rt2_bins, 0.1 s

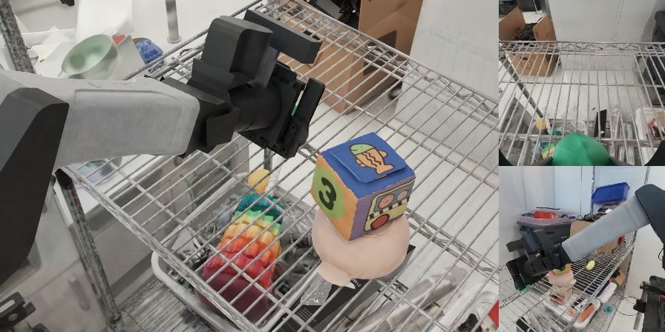R 662 132 53, 85 8 -52, 8 -100 -2, 54. Camera 235 -228 605, 47 47 -75, 71 -71 0

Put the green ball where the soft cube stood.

0 127 128 125 128 129 128 90
